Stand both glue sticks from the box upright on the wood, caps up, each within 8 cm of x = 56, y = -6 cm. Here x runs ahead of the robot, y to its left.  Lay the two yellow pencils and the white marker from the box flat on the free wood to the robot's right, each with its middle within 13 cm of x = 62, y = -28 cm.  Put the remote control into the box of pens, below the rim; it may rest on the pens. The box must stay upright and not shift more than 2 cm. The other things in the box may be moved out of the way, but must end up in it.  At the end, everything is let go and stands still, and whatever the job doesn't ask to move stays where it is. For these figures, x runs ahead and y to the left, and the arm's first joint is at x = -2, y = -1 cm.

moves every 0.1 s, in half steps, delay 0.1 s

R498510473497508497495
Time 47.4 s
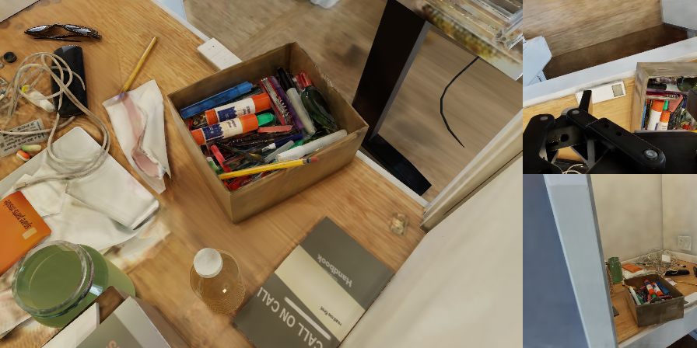C563 R517568393498600492552494415088e610472469

R496520448497516492495
R494532421494524489491
R489536402495528487494
R484538393493530486490
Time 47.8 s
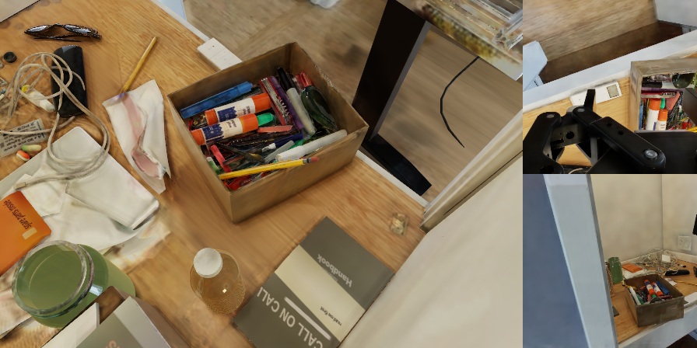C563 R518571388500600490546491412080e607472466

R481536390493530486495
R480536389494530484491
R479534391494530484495
R480534389494532484489
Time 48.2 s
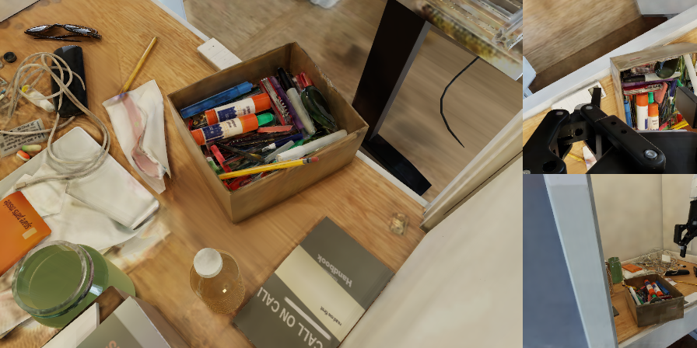C563 R517577374505599486532485407069e598471458

R480534389494532484494
R480534387494532484489
R482534388493532486495
R482534388491532485491
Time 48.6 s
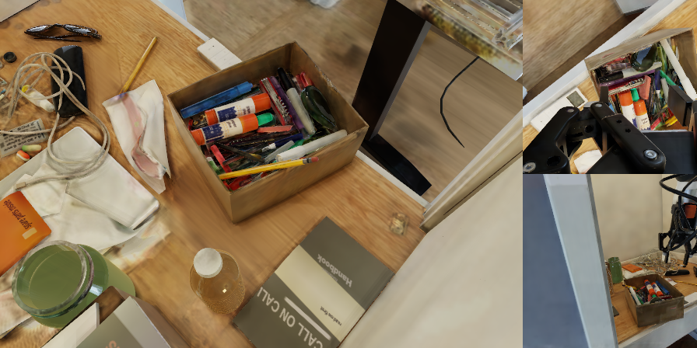C563 R515582360509598482517481403057e589472449

R482534388491532485495
R482534388492532483489
R480534387492532483494
R480536387492532483490
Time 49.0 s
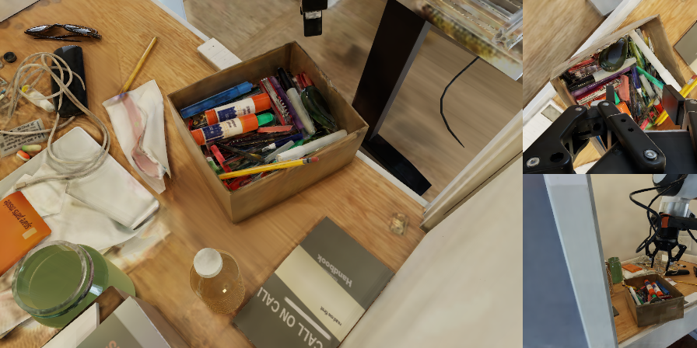C563 R514588346513596477501476403047e581475441

R480536387494532484495
R484526415494524489500
R484522419496522490495
R486518425493520491495
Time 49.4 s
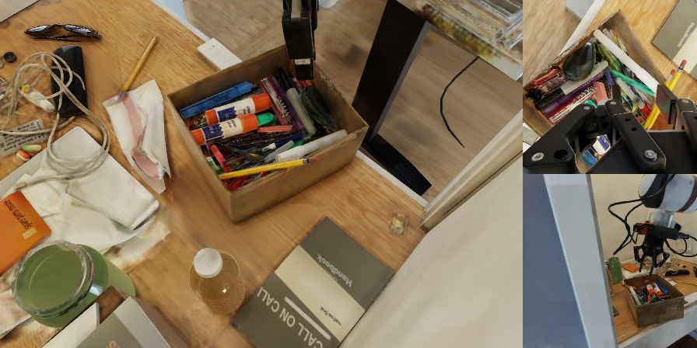C563 R513593334515595472486474404038e574479433

R488514425493520491500
R490510441494516493500
R490510446496514494494
R491508450496512494494
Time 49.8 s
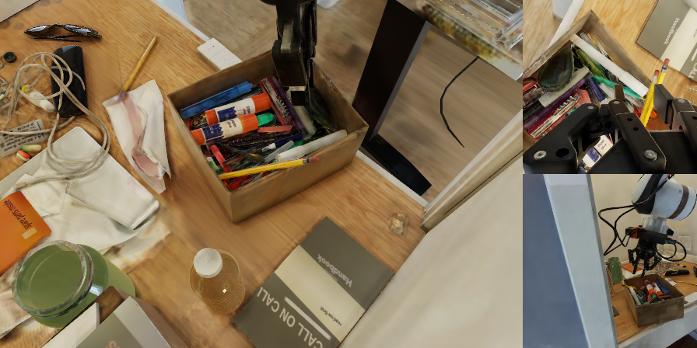C563 R512596327516594469478473406033e571482428

R492506453496512494500
R491504455496512494500
R491504459496510494500
R492504462496510494500
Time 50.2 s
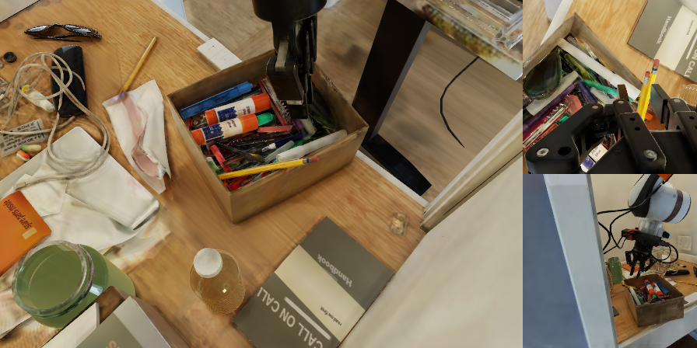C563 R512597323517593468474473407028e569484426

R492504462495510496500
R492504462497510497500
R494502467497508497500
R496500472497506497500
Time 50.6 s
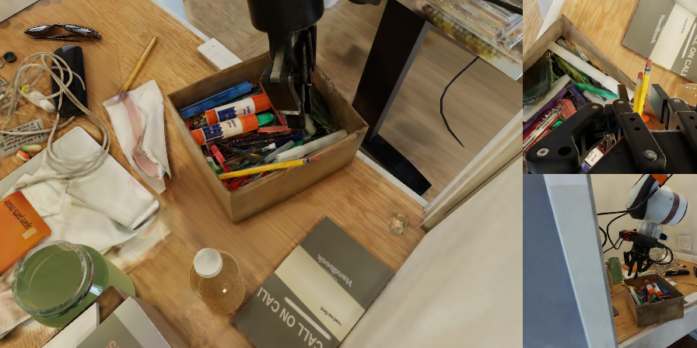C563 R511599320517593467470472409028e568485424

R496498479
R495496481
R495494481
R494494482
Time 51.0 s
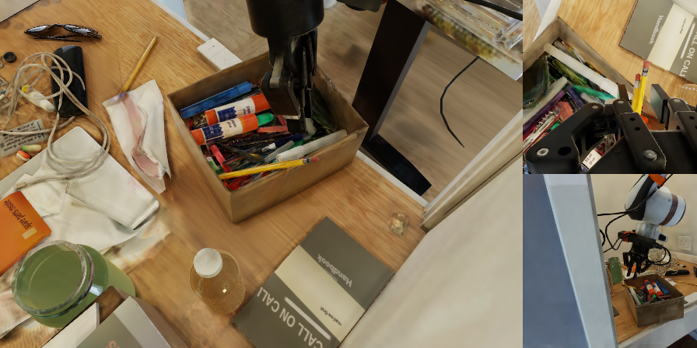C563 R511599319517593466469472409028e567486424

R495496485
R498500490
R501500494
hold
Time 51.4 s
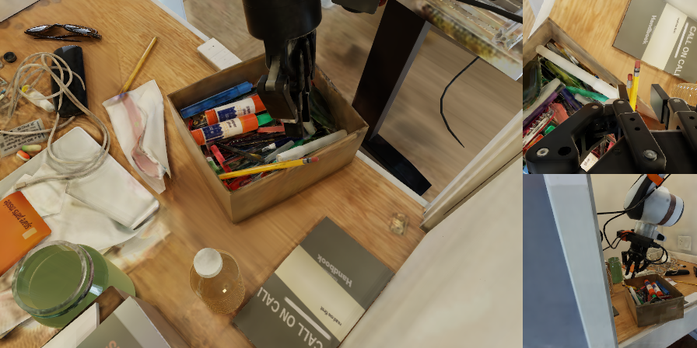C563 R510598317517592465468472410028e567486423

hold
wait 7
R503520493502498501500
R504536484
R504542480
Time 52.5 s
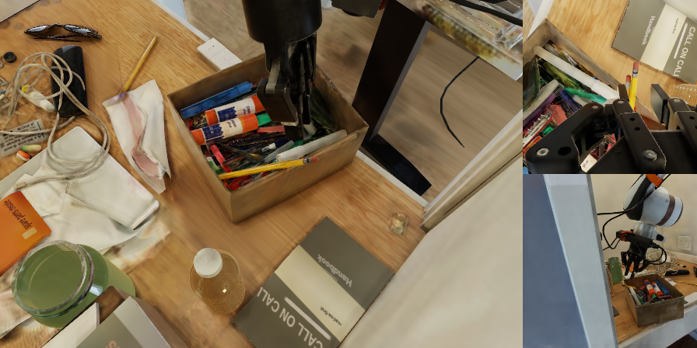C563 R511599316518592465468472410028e567487422

R501546477
R499544478498498504500
R496538479
R496526483
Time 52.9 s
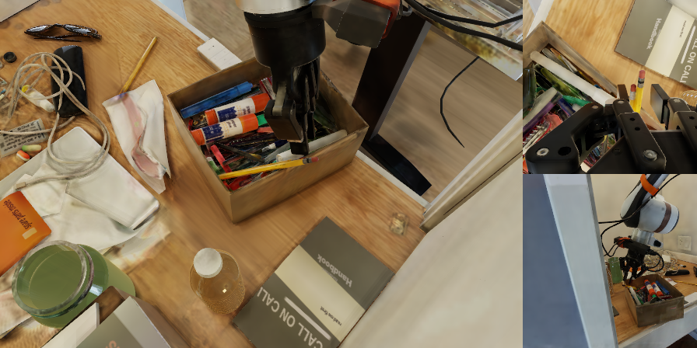C563 R513605314518592466468473409028e565489420

R495522485
R495518487
R497518488
R497520488
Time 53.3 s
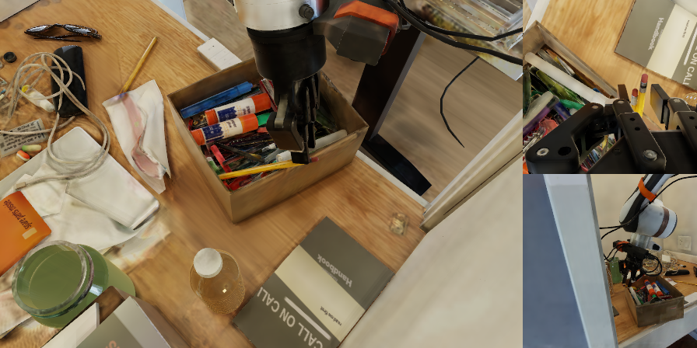C563 R513608313518592466468473409028e564490418

R498520488
R498518488
R498516488
R496512490
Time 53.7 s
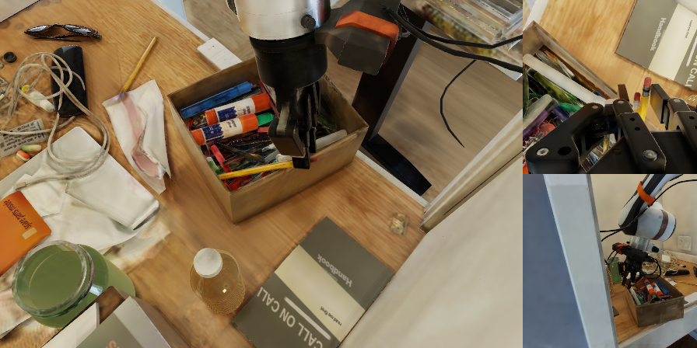C563 R514610312518592466468473409028e564491417

R495508491
R494506493
R494504493
R494504493497498501472
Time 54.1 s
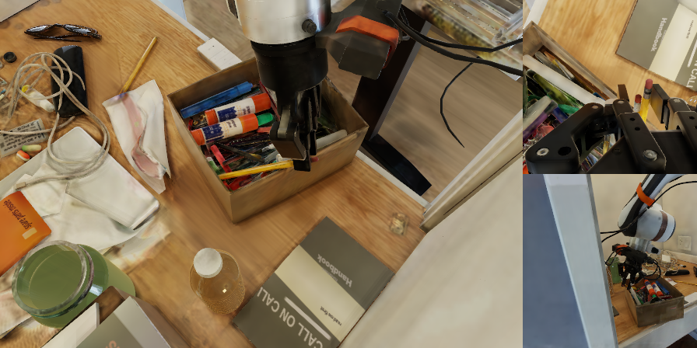C563 R514611312518592466468473409028e563492417

R496504494499498502472
R496504494499498502476
R498504499499498502485
R498504499500498500488
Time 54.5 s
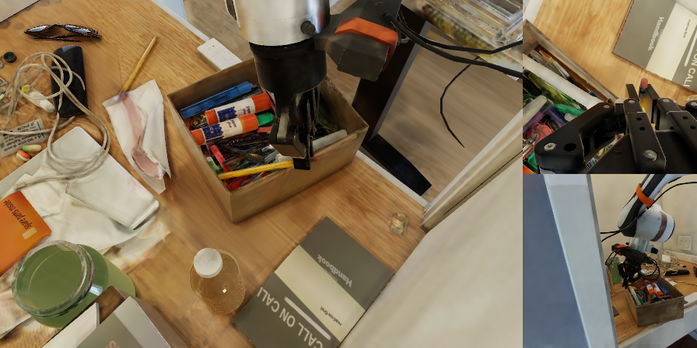C563 R513611311517592465469472409012e563492416

R498504499500498500488
R498504499500498500488
R498504499
hold
hold
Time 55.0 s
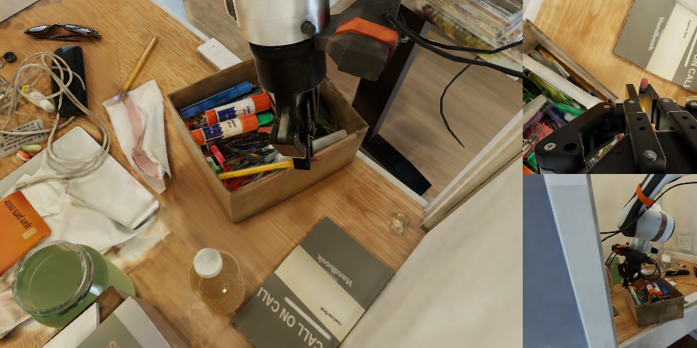C563 R513611311517592465469472409012e563492416

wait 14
R500498500
R503494499
R507484499
R510476498
R515458500502502501490
R522440500
R518408514509506508490
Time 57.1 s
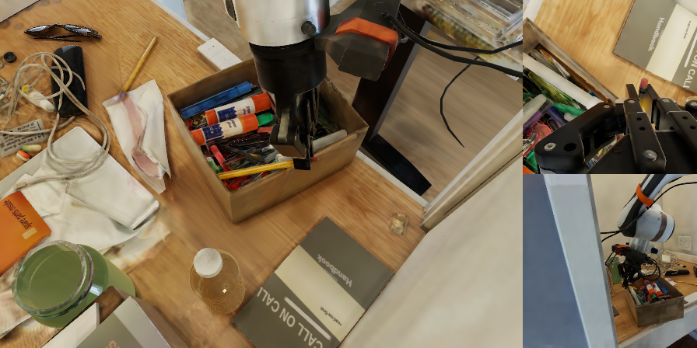C563 R514610311517592465470471409012e564491417

R513380531515508515490
R492376555524510521490
R474384576527514524490
R456416592525516524490
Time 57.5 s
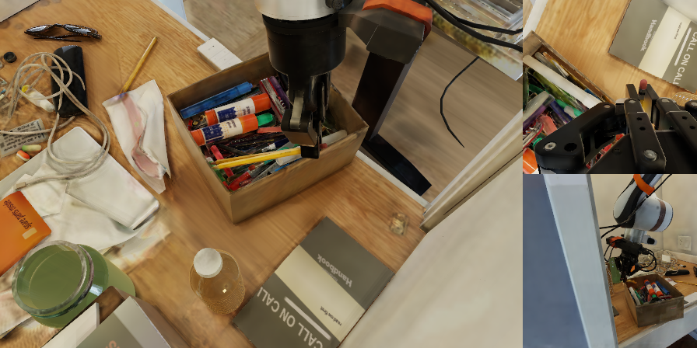C563 R514600311511595471471475408011e568488419

R444446600526516522490
R439474607524514519490
R444492607524514515490
R447498604522514514490
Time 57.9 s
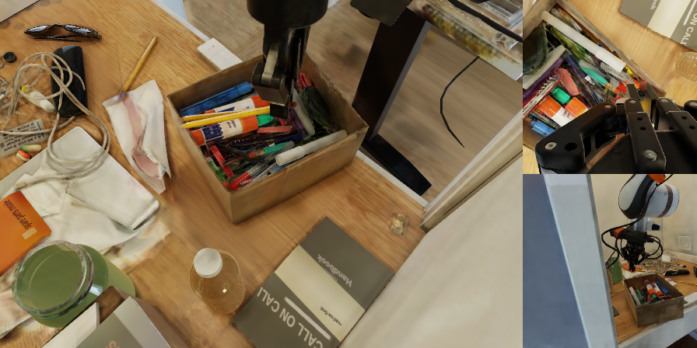C563 R503593320499598479469480407011e571485422

R451498601522514514490
R452498599521514513490
R452498597521514513490
R450500596520514515490
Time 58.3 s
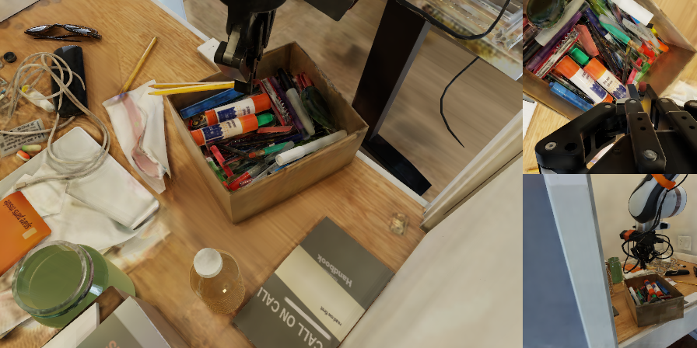C563 R493596331491599488467485407010e570485423

R451502594520514515490
R450504592518514514490
R449508589517512511490
R447510588514512513490
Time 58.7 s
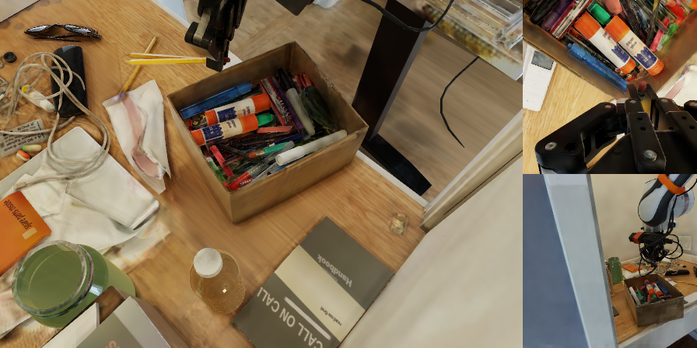C563 R483597342484599496465491407010e569485424

R446514586512512512490
R446516586511512511490
R444518585511512511490
R444518585509510510490
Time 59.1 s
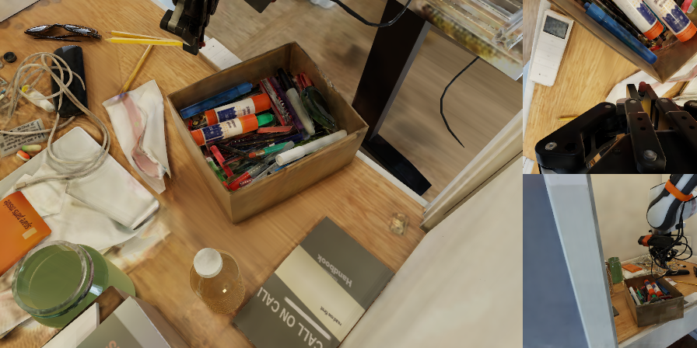C563 R474601353479598503463495407010e567486423

R445520583509510510490
R446520581507508509490
R448522582505508509490
R448524582505506509490
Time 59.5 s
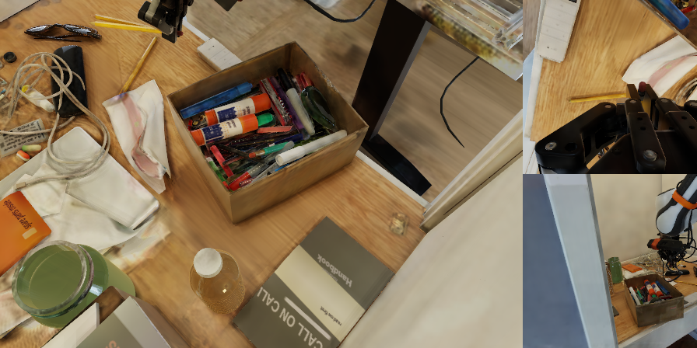C563 R464605363476597508460498408010e563488423

R448524582506506507490
R448524582504504506490
R449524580504504506490
R447524580504502506490
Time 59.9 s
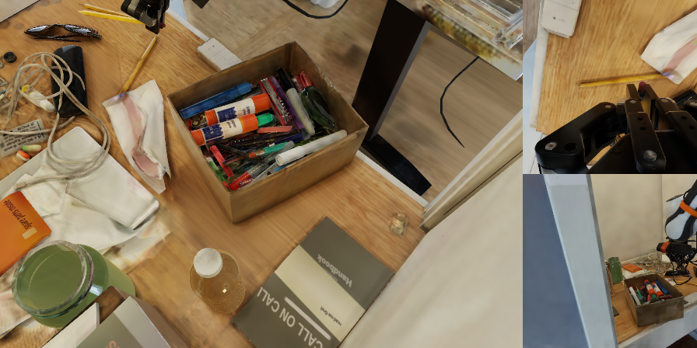C563 R455611373473596511459498409010e559490423

R447524580504502506490
R446526577504502506490
R442526575504502506490
R442530571504504506490
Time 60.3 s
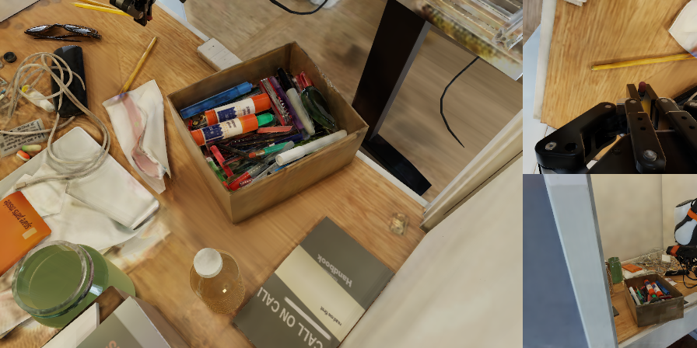C563 R447617384472595512458499409010e555494423

R442532569504504506490
R447542564505502504490
R449548559
R463534541
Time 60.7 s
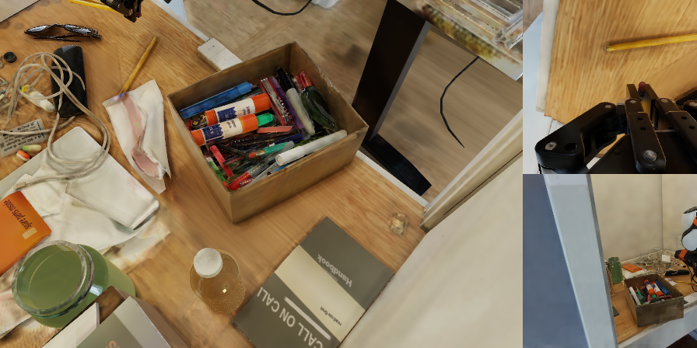C563 R440624393470594514458500409010e549498423

R470536531
R477534523
R481528520
R483526519
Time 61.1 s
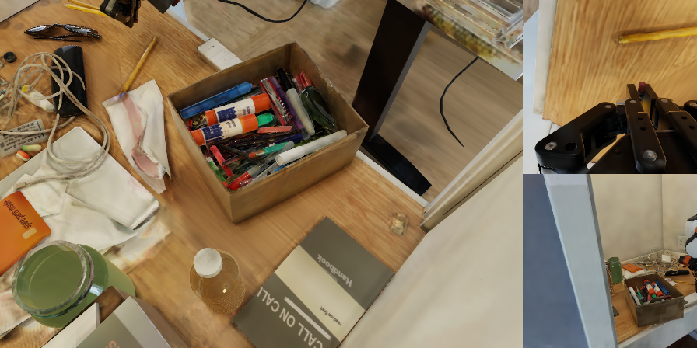C563 R436632398470594515458501409010e544503422

R484522517
R486516513
R490506509
R492502508
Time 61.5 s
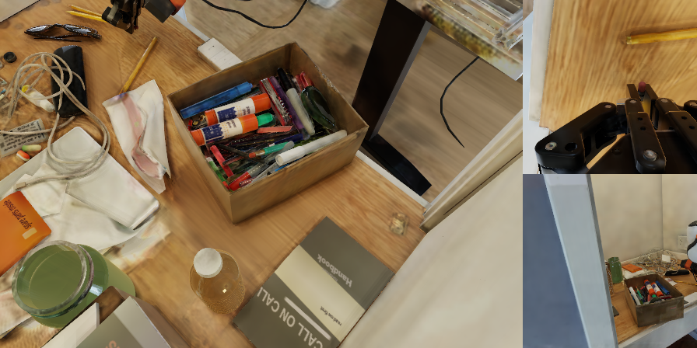C563 R434637400469594516458502409010e542507421

R493500506496504500490
R495500507496504500490
R495500507496504500490
R495502507496504500490
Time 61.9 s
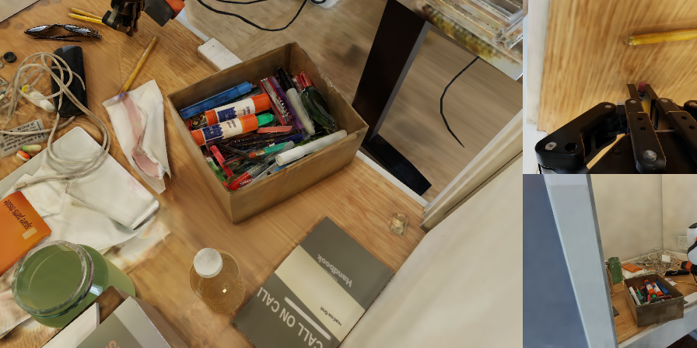C563 R433639400469594516458502409010e541509421

R497500507
R497500507
R498496506496504500519
R498492504496504500521
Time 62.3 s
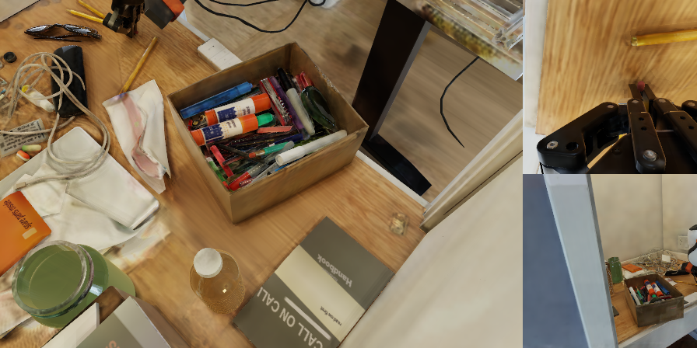C563 R432641401469594516458502409008e540510421

R501492503496504500520
R503492503496504500511
R503490503
R503490503
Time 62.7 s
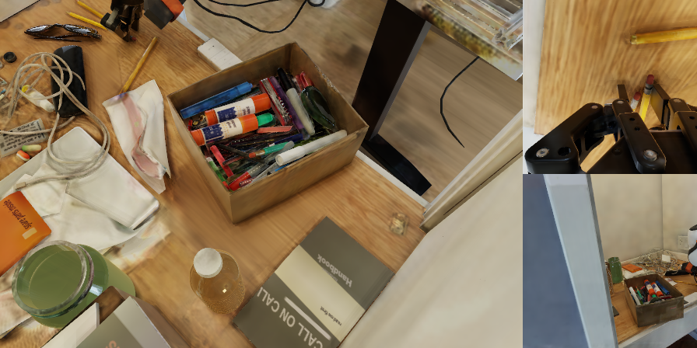C563 R432641401469594516458501409029e540510421

R503490503
R503490503
R506490502
R506490501
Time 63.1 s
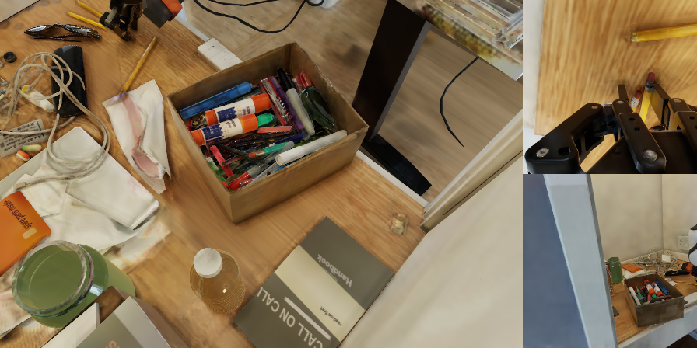C563 R431641401469594515458500409029e539510422

R507490499
R509492499
R508496501
R509498504
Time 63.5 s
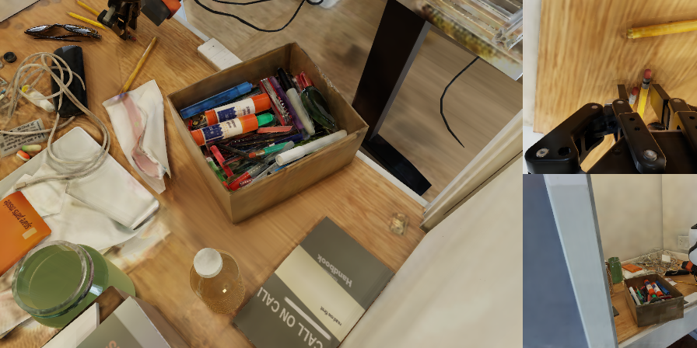C563 R431640401468594514457499410029e539510422

R508500506
R507500505
R504500502
hold
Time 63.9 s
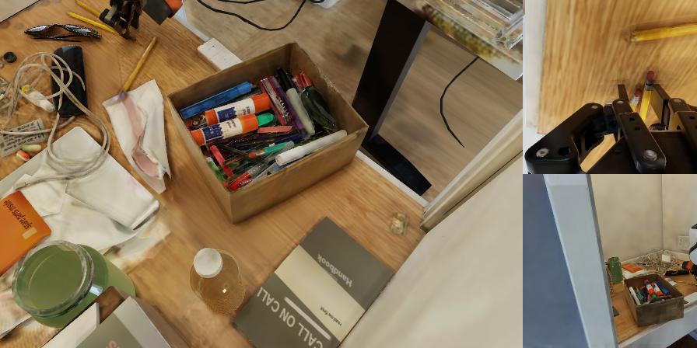C563 R432640401469594514457499410029e540509422

hold
hold
R501470498
R503438499
R521420485500492500500
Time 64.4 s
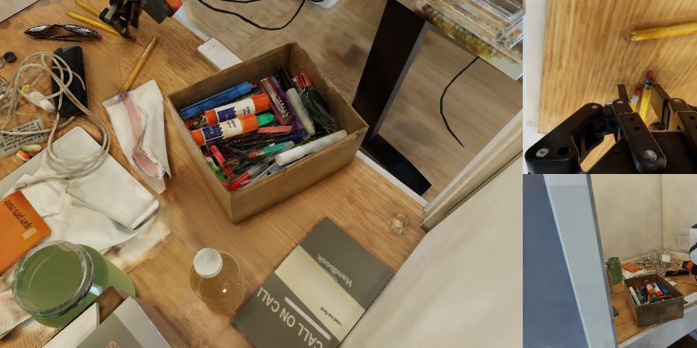C563 R432639401469594514457499410029e541508423

R541416474497484501500
R566432463493476501500
R582448456493470501500
R585460453490466504500
